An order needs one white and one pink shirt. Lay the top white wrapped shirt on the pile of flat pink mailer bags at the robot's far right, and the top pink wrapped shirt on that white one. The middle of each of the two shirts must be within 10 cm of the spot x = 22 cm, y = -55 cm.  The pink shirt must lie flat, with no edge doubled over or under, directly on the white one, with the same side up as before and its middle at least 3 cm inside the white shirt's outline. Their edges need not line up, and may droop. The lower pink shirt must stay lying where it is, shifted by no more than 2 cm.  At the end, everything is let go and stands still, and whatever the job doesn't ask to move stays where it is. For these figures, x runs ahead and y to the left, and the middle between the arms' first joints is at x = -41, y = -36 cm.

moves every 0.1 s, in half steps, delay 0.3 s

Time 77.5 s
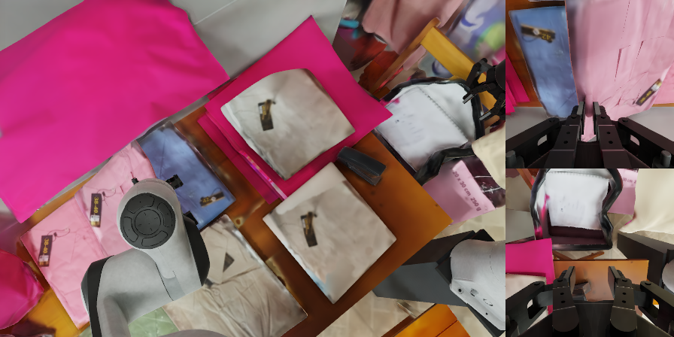C573 R619675333500600500557500418040e653582221 L447692296477591535418501443010e505579187

L592498571
L592500571
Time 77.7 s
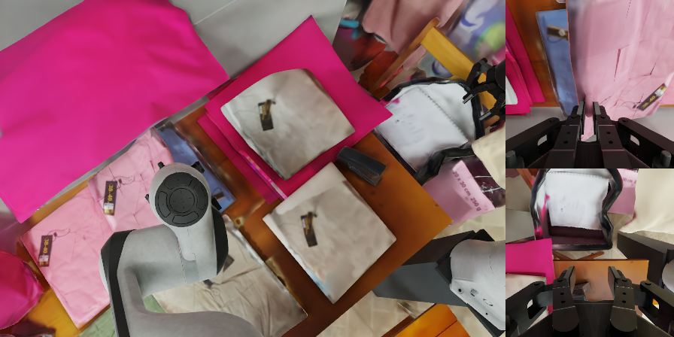C573 R619675333500600500557500418040e653582221 L457692303477591535418501443010e506580189

L589502571
L589506571
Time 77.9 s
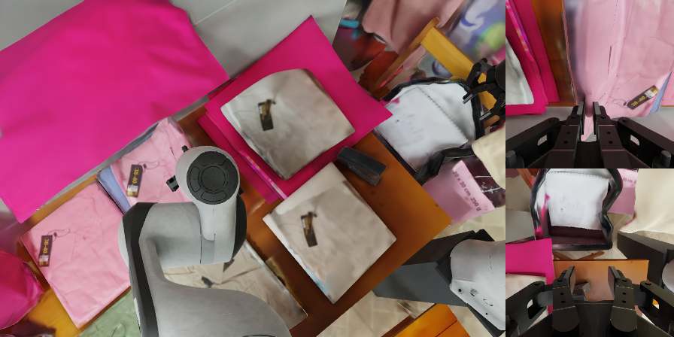C573 R619675333500600500557500418040e653582221 L467692310477591535418501443010e507581192

L589508571
L592516571
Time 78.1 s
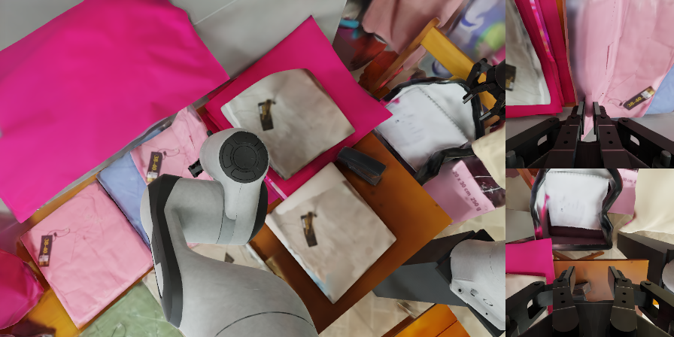C573 R619675333500600500557500418040e653582221 L478692317477591535418501443010e508582196

L589518571
L589522571
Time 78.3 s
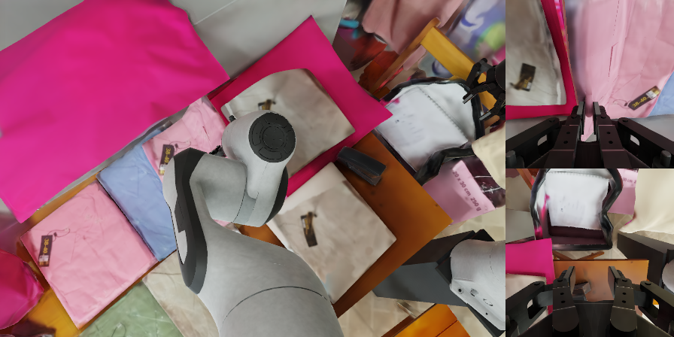C573 R619675333500600500557500418040e653582221 L488693324477591535418501443010e510584201

L589520571
L591520572
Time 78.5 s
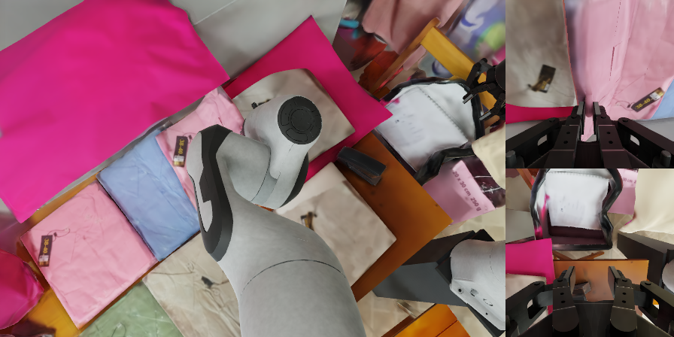C573 R619675333500600500557500418040e653582221 L498694331477591535418501443010e511587206

L594520572
L589528571
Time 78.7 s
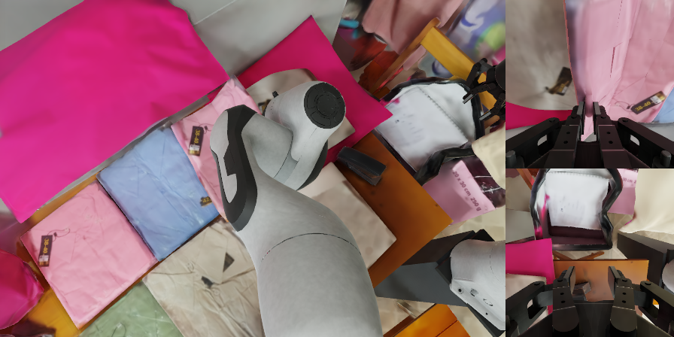C573 R619675333500600500557500418040e653582221 L508697338477591535418501443010e514591212

L588532570
L583542566
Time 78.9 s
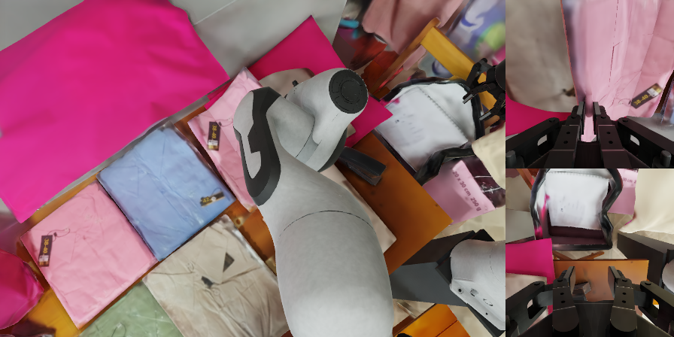C573 R619675333500600500557500418040e653582221 L518699345477591535418501443010e517595218

L582548564
L574556558
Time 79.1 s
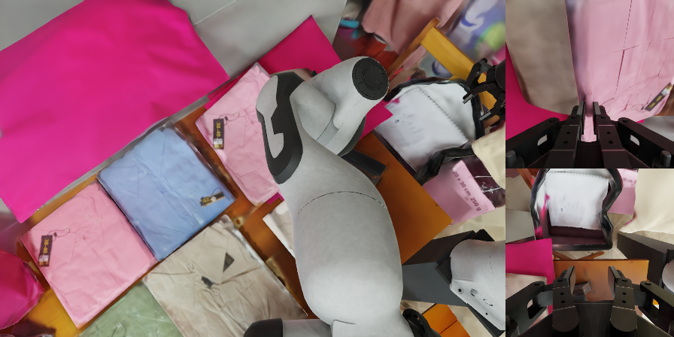C573 R619675333500600500557500418040e653582221 L528702352477591534418501443010e520601224

L566558555
L552556544
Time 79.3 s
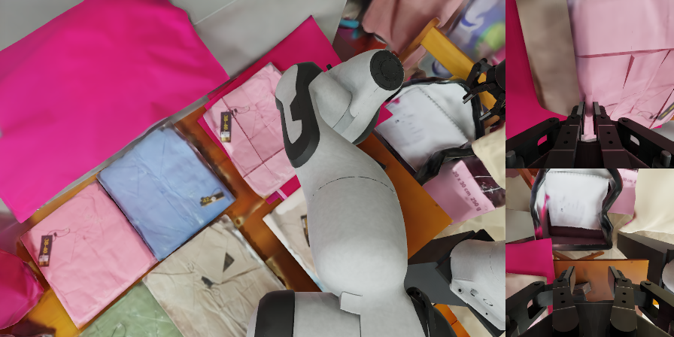C573 R619675333500600500557500418040e653582221 L537707358477591534418501443010e524609230

L540552536
L524536522
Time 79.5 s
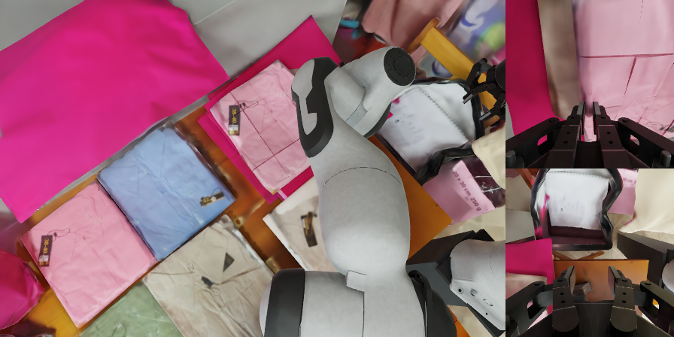C573 R619675333500600500557500418040e653582221 L545714364477591534418501443010e527617235

L516524516
L508508506
